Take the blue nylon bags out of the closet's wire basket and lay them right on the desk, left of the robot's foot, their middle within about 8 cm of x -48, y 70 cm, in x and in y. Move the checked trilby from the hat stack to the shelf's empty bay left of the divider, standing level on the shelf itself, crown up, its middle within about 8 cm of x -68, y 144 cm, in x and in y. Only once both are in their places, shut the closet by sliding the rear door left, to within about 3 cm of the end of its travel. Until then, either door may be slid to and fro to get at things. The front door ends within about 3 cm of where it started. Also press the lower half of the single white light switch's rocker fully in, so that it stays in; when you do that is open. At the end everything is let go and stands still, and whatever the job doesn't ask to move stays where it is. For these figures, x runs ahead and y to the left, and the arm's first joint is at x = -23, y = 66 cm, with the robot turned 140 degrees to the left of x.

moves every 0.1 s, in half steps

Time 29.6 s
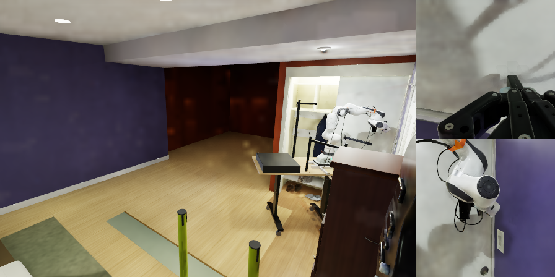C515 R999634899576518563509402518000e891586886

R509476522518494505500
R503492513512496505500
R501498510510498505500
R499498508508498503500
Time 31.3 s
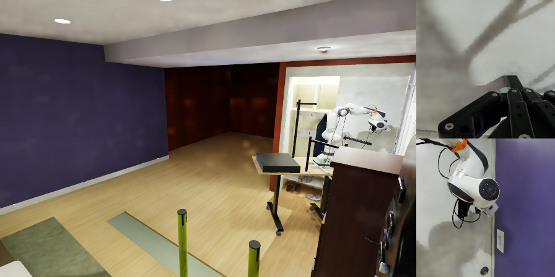C515 R999631903573513567510401509000e893586887

R507500507
R506500510
R506502510
R506502510
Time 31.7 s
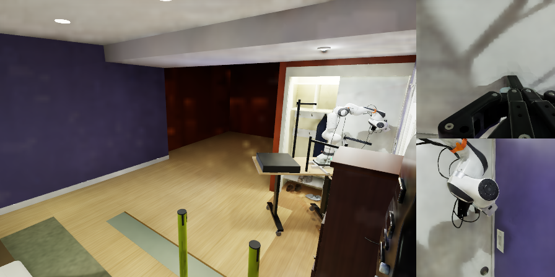C515 R999630904573513567510401508000e894586887

R506502513
R506502519
R506502524
R507502532
R505502539
R506502549
R505504557
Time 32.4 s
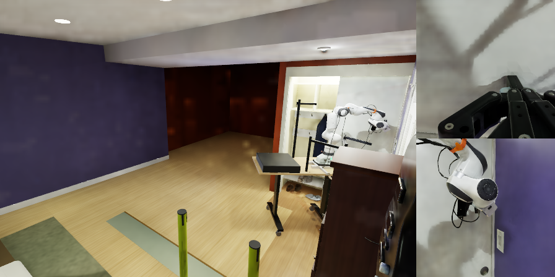C515 R999630904574513566510401508000e893586887

R506502564
R506502570
R504502574
R501502577
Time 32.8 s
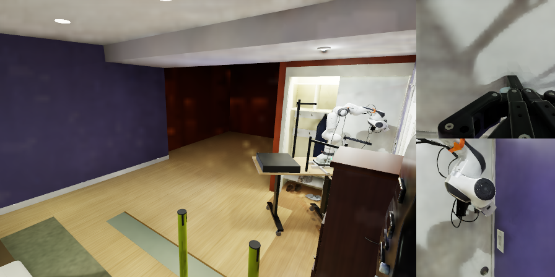C515 R999630904575513565511401507000e892586887

R495502585496494498500
R489502590496494498500
R478502599496492498500
R471502609496490498500
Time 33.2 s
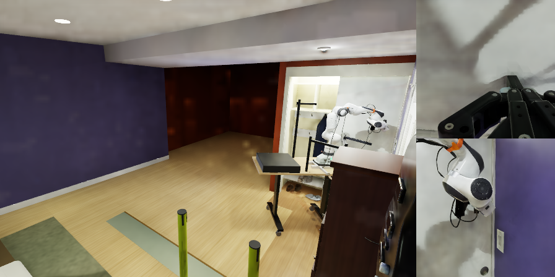C515 R999630904577513562512401507000e891586887

R460502618496488498500
R451502626496486498500
R444502633496484498500
R441502638496482498500
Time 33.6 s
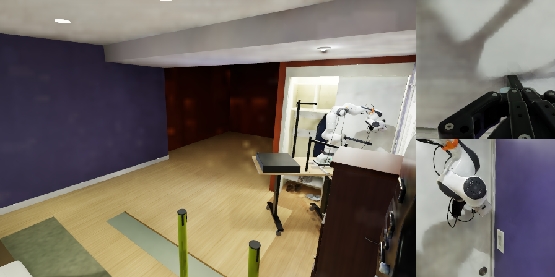C515 R999630906579514560513401506000e888585887

R447502633495480497500
R447502633496480496500
R447502633496480496500
R445502634496482498500
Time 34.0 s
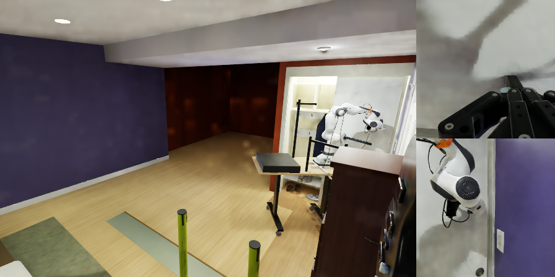C515 R999630910578513561512401506000e883585886

R444502635496482498500
R441502638495482497500
R439502639495480497500
R447502633495480497500
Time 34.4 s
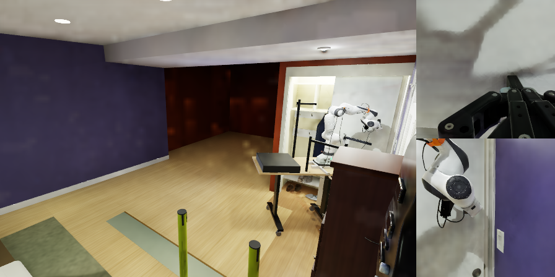C515 R999630913579514560513401506000e879585886

R447502633495480497500
R447502633495480497500
R444502635495480497500
R442502637495480497500
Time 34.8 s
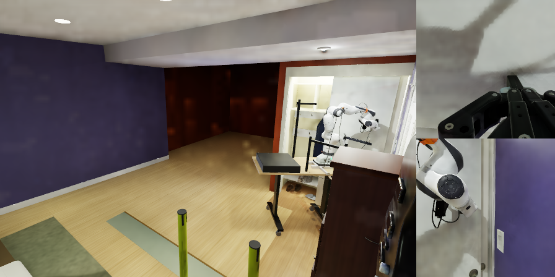C515 R999630916579514560513401506000e874586885

R439502639495480497500
R447502633495480497500
R445502634495478497500
R445500634495478497500
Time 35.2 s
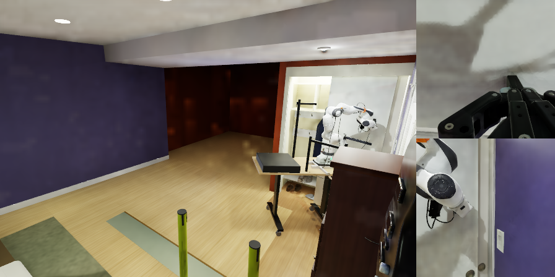C515 R999630920579514560513401505000e870586884

R442500637495478497500
R441500638495480497500
R438500641495478497500
R447500633493478495500
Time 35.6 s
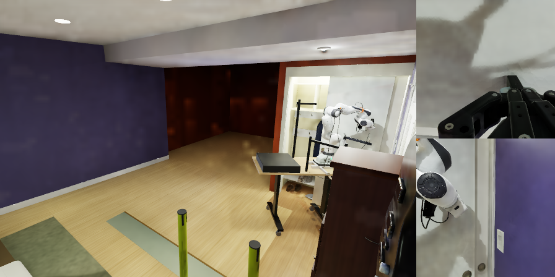C515 R999631923580514559513401505000e866587884

R445500634493478495500
R444500635493478495500
R444500635495478497500
R445500634495478497500
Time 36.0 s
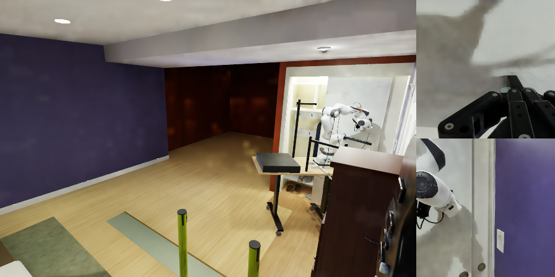C515 R999631926580514559513401505000e863588883

R447500633493476495500
R454500626493476495500
R457500624493476495500
R462500622495478497500
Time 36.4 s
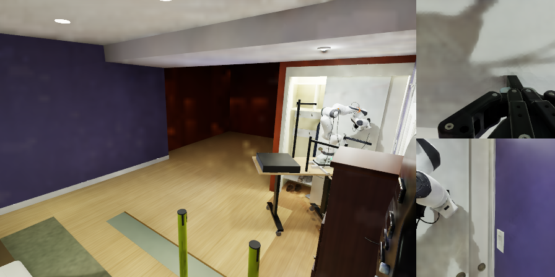C515 R999630929579514560513401505000e860589883

R462500622495478497500
R463500621493478495500
R463500621493478495500
R466500618493478495500
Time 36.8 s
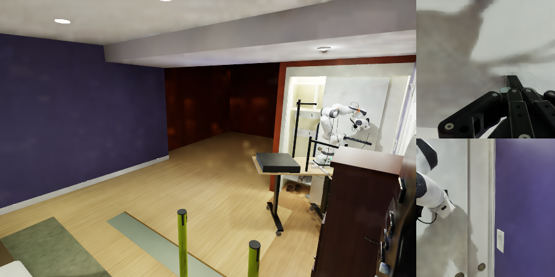C515 R999630930579513559513401505000e858589883

R469500616493478495500
R472500613493478495500
R473500612495478497500
R475500610495478497500
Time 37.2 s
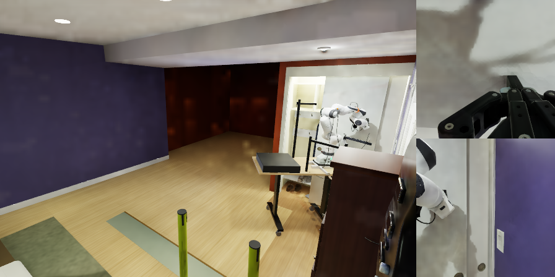C515 R999630931579513559513401505000e858589882

R476500609495478497500
R476500609495478497500
R476500609495478497500
R479500591495478497500
R482500570495478497500
R484500551495478497500
R485498532495478497500
R489500512495482497500
R492500491496486498500
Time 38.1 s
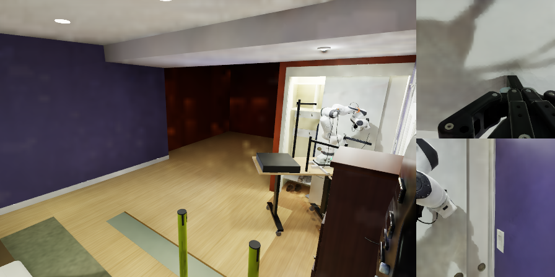C515 R999630931576512564511401506000e858589882

R504502462494492500500
R517508434493498501500
R528508417493504501500
R525508435493504501500
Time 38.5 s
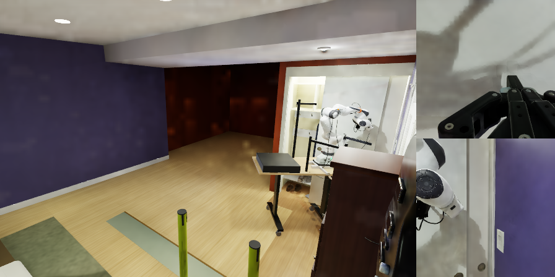C515 R999629922576512564511401506000e859589880

R540510443493502501500
R557510450493498501500
R573512446493498501500
R565514456491498502500
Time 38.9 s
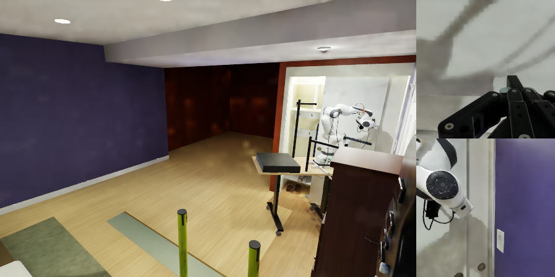C515 R999629915576511564510401505000e865588881

R571516456491498502500
R574514453491498502500
R581512447491498502500
R565512456491498502500
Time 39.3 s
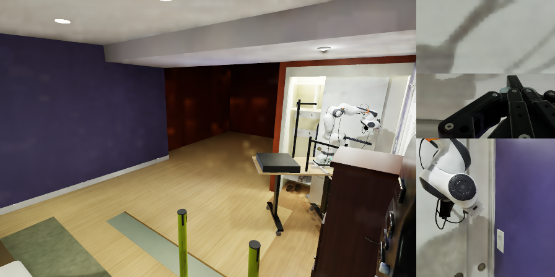C515 R999629908577511563510401505000e875586883

R571512456491498502500
R573512456493498504500
R582510451493498504500
R566510460493498504500
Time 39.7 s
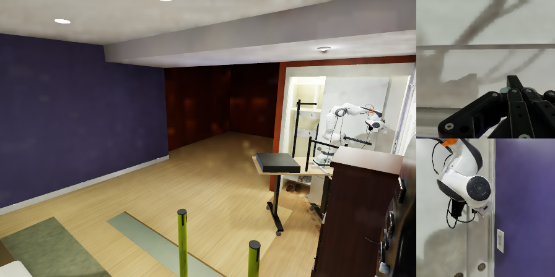C515 R999629902577511563510401506000e886586885

R572512473493498504500
R576512486493496504500
R558510494494496502500
R560510498494498502500
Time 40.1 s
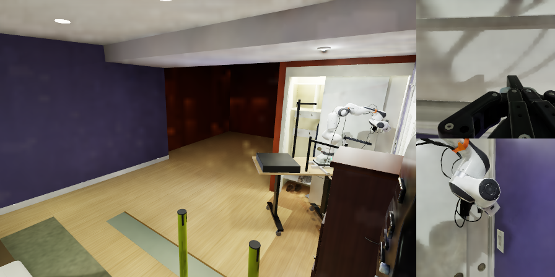C515 R999630900576512564510401507000e896586887

R557508501
R554504503
R540502502
R535500504
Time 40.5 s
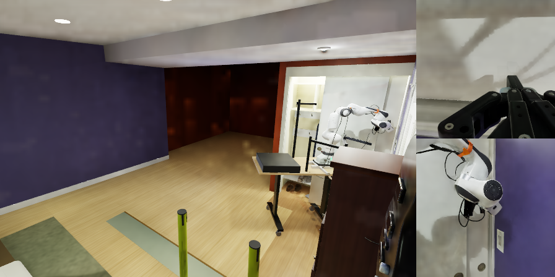C515 R999631901576514564511401508000e902587888

R532500503
R531498505
R528498505
R528500505
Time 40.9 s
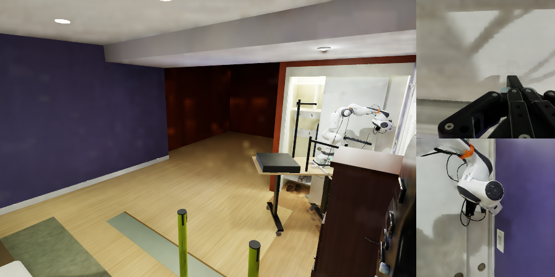C515 R999631901576514564511401509000e905588890

R527500503
R527500503
R521498503
R515498502
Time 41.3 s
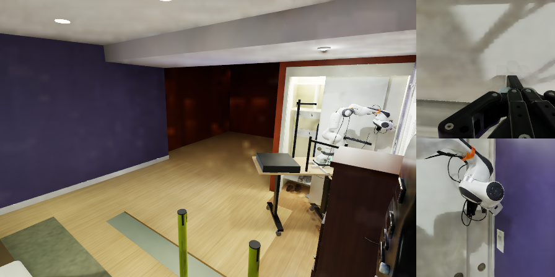C515 R999631902576514564511401509000e908589890

R508498501
R506498500
R504498499
R503498497
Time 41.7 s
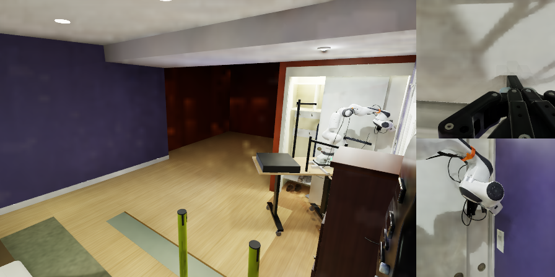C515 R999631903576514564511401509000e909589890

R503500497
R502500496
R502502496
hold
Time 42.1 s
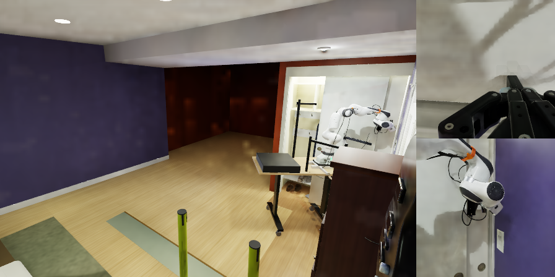C515 R999631902576514564511401509000e909589890

hold
R503500500
R507500502
R508500503
R510500505
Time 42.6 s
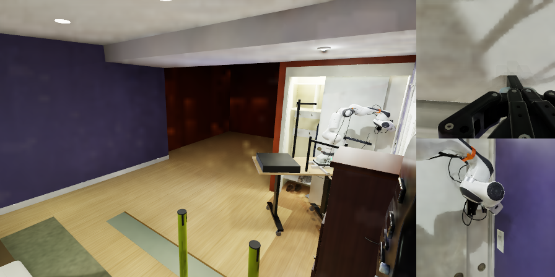C515 R999631902576514564511401509000e909590890

R508500506
R508500506
R504500507
R504502507
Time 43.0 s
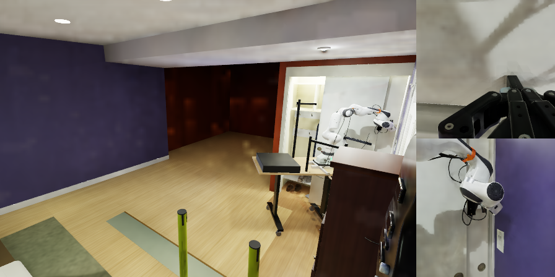C515 R999631904575514564511401509000e910590891

R502502509
R501502510
R501500510
R501500513
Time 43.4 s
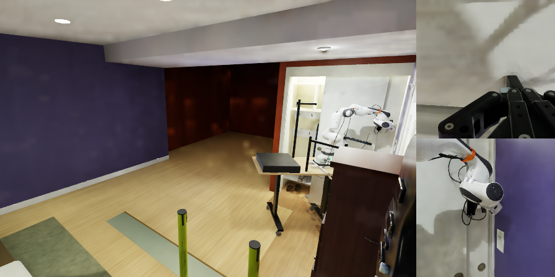C515 R999631904576514564511401508000e910590891

R500500521
R500500527
R499500535
R499500544
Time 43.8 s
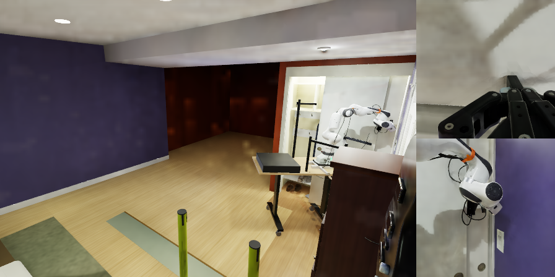C515 R999631904576514563511401508000e910590891

R498500552
R498500564
R499500571
R498500579
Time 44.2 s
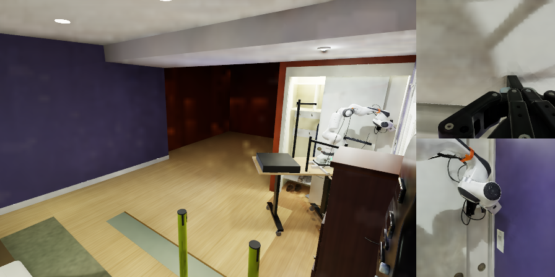C515 R999631904578514561512401508000e909590891

R496500583499494499500
R495500585497494497500
R490500592497492497500
R486500598497490497500
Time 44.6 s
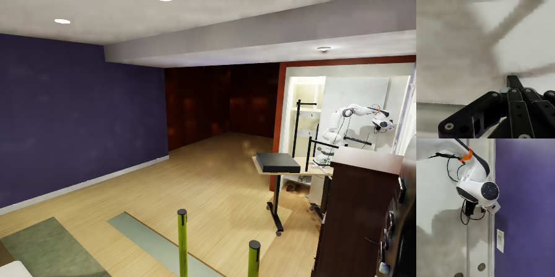C515 R999631904579515559513401508000e908589891

R477500606497488497500
R471500614499488496500
R463500624499486496500
R454500632499484496500
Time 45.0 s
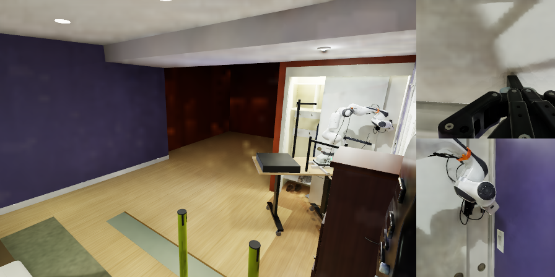C515 R999631904581515557513401507000e907589891

R448500640499480499500
R451500637499480499500
R449500641497478497500
R457500635499478496500
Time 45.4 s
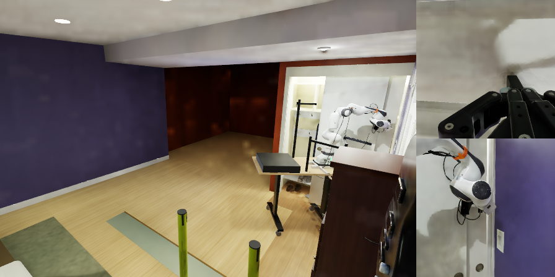C515 R999631906581515556513401508000e904588891

R455500636499478496500
R452500639499478496500
R449500641499480496500
R454500637500480497500
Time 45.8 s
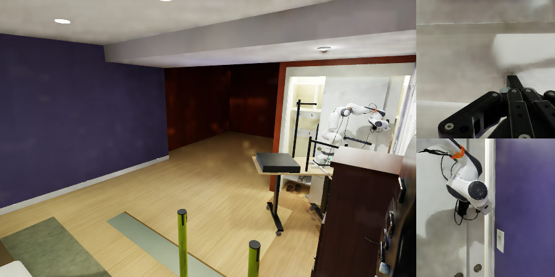C515 R999631909582515556513401507000e901587891

R451500640499478499500
R455500636497478497500
R454500637497478497500
R451500640499478496500
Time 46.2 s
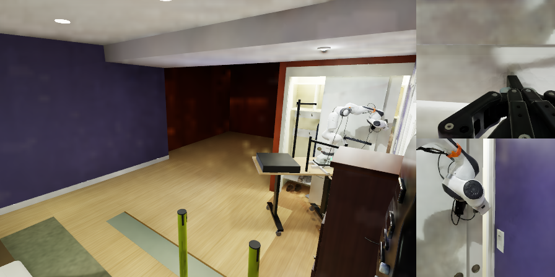C515 R999631911582515555513401507000e898587891

R455500636499478496500
R451500640499476496500
R458500636499476496500
R454500637499478496500
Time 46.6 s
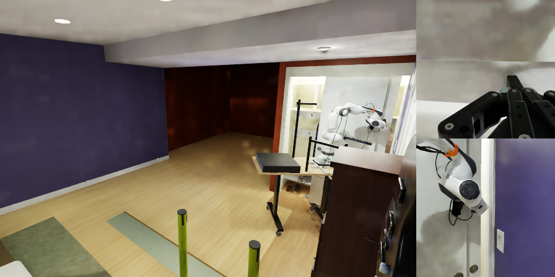C515 R999631913582515556513401507000e896586890

R459500635499478496500
R458500636497478497500
R456500638499478499500
R456500638499478499500
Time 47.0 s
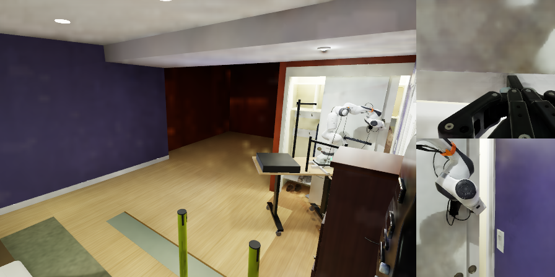C515 R999631915582515555513401507000e894586890

R459500635499476496500
R459500635499476496500
R458500636499476496500
R459500635499476496500
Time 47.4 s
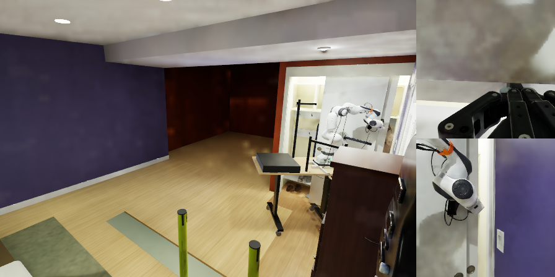C515 R999631916582515555513401507000e892586890

R461500634499476496500
R461498634499476496500
R465498630499476496500
R468498627499478496500
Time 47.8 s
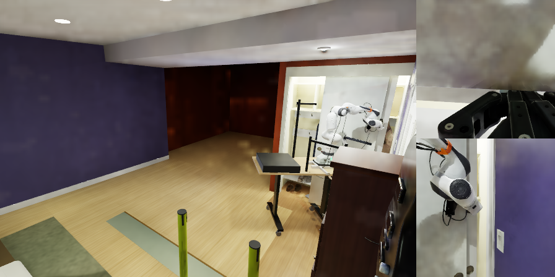C515 R999631917582515556513401507000e890585890

R471498624499478496500
R473498623499478496500
R474498622499478496500
R474498622497478497500
R474498622497478497500
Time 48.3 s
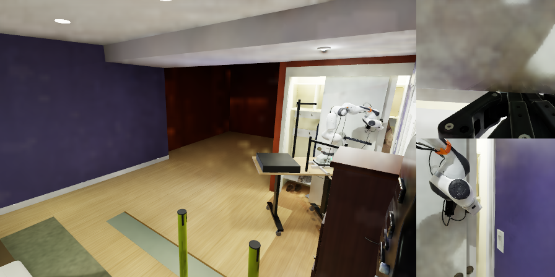C515 R999631918582515555513401507000e890585889

R474498622499476499500
R474498622500476497500
R474498622500476497500
R477500603500476497500
R481500584500476497500
R482500567500476497500
R484500549500476497500
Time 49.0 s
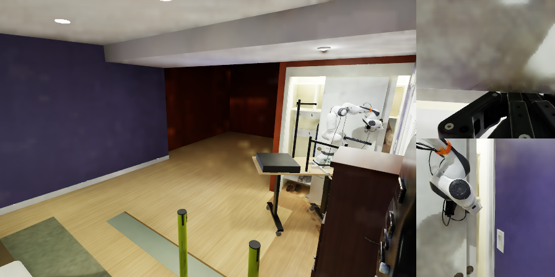C515 R999631918581514556512401507000e890585889

R487500530499478499500
R489500512499480499500
R497500481496486501500
R504502451494492505500
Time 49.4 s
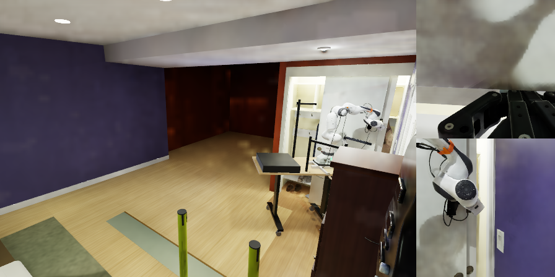C515 R999630917578514561511401508000e891586889

R527506431491494511500
R543506425488494513500
R552508432486494515500
R544512456489494512500
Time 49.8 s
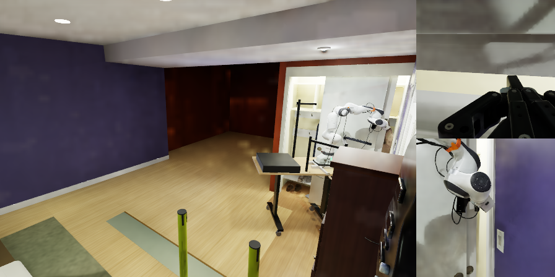C515 R999629905577520561516402512000e895586889

R543514470491494511500
R540514478490492509500
R537512478491492508500
R533510476491492508500
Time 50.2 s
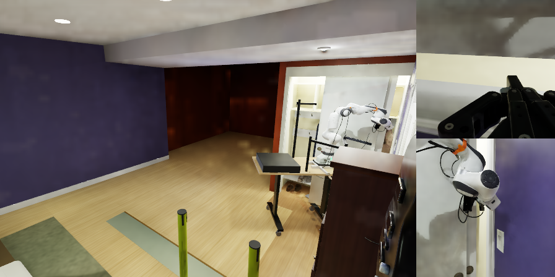C515 R999630902575525561520403515000e902588890

R527508479493494507500
R519508483493494507500
R515506487494494505500
R513506488494494505500
